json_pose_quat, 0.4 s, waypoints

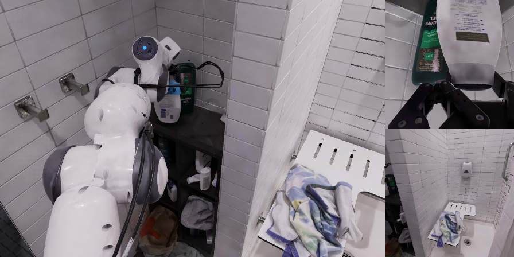R 931 -53 348, 76 -6 -65, 5 100 -3, 61. Camera -93 -169 915, 78 1 -63, 1 -100 0
{"arm": {"position": [0.931, -0.053, 0.348], "rotation": [0.420, 0.018, 0.907, -0.024], "gripper": 0.061}}

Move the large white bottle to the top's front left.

{"arm": {"position": [0.943, -0.056, 0.332], "rotation": [0.422, 0.024, 0.906, -0.007], "gripper": 0.021}}
